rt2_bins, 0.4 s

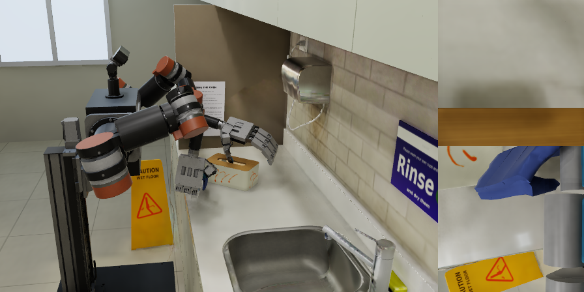R 333 -107 86, 23 92 -30, 71 5 70, 0, tips -97 -78 126, -87 -93 122, -50 -86 89, -26 -103 87. L 533 38 114, 14 37 -92, 99 -9 12, 143, tips -104 37 147, -157 205 126, -125 219 128, -95 235 127. Camera 173 -1768 840, 13 93 -34, 99 -14 0

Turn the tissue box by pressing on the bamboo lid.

0 133 153 117 132 151 66 255 128 128 128 128 128 128 128 128 128 128 128 128 128 128 128 128 128 128 1 128 128 128 128 128 128 128 128 128 128 128 128
